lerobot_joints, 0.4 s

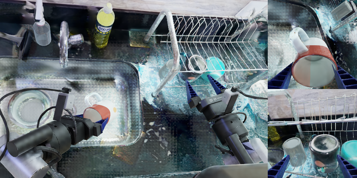R joints 11 -47 11 -122 7 12 -36, 444 -243 271, 94 29 -16, 27 -95 -13, 95. L joints -2 66 -25 -131 62 29 57, 330 105 223, 50 -67 -55, -31 -72 62, 77. Camera 147 191 1031, 31 -24 -92, -7 -97 23
{"right_j1.pos": 10.6, "right_j2.pos": -46.7, "right_j3.pos": 11.5, "right_j4.pos": -122.3, "right_j5.pos": 7.1, "right_j6.pos": 11.5, "right_j7.pos": -35.9, "right_grip.pos": 92, "left_j1.pos": -1.8, "left_j2.pos": 66.0, "left_j3.pos": -24.6, "left_j4.pos": -130.7, "left_j5.pos": 62.4, "left_j6.pos": 28.8, "left_j7.pos": 56.9, "left_grip.pos": 74}

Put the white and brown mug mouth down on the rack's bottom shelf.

{"right_j1.pos": 14.0, "right_j2.pos": -53.8, "right_j3.pos": 16.6, "right_j4.pos": -129.3, "right_j5.pos": -10.2, "right_j6.pos": 6.8, "right_j7.pos": -22.2, "right_grip.pos": 100, "left_j1.pos": 10.6, "left_j2.pos": 62.3, "left_j3.pos": -24.5, "left_j4.pos": -135.8, "left_j5.pos": 57.1, "left_j6.pos": 8.2, "left_j7.pos": 66.0, "left_grip.pos": 62}
